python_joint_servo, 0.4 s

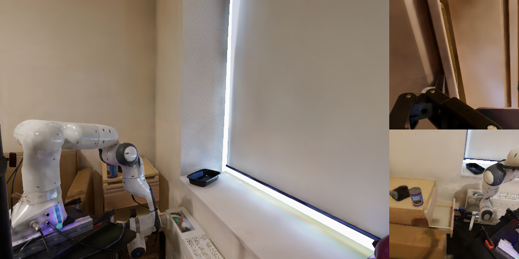R joints -10 98 -8 -87 120 80 -81, 508 78 -195, 63 78 0, 15 -12 98, 86. Camera -374 -823 518, 88 45 -12, 46 -89 2
arm.servo_j([-0.181, 1.708, -0.144, -1.522, 2.091, 1.402, -1.410])
arm.gripper.move(0.086)

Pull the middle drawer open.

arm.servo_j([-0.198, 1.741, -0.147, -1.472, 2.063, 1.389, -1.406])
